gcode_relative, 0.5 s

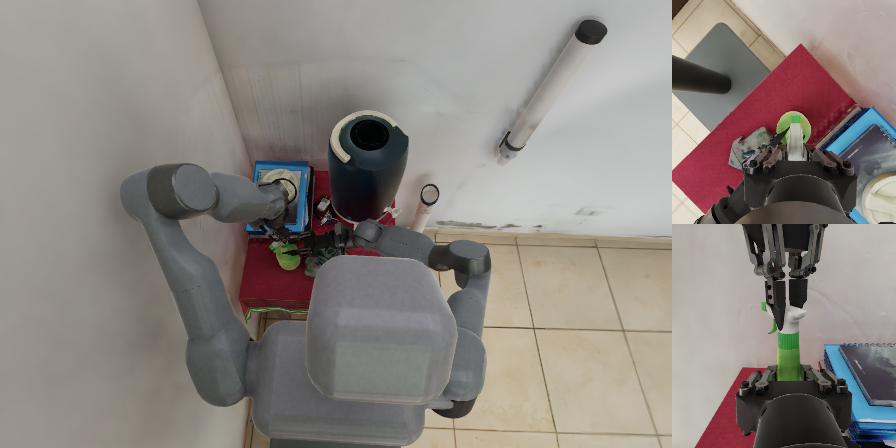R 424 212 128, -11 95 -31, 99 11 -1, 34. L 424 210 204, 0 0 -100, 68 73 -1, 26. Camera -43 2 1305, 44 3 -90, 5 -100 0

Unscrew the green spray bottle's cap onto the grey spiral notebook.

T1 G91 G1 X-0.3 Y0.1 Z0.1 A0.0 B-0.3 C-13.1 S0.0
T2 G91 G1 X0.3 Y0.2 Z-0.8 A0.0 B-0.4 C17.1 S0.0
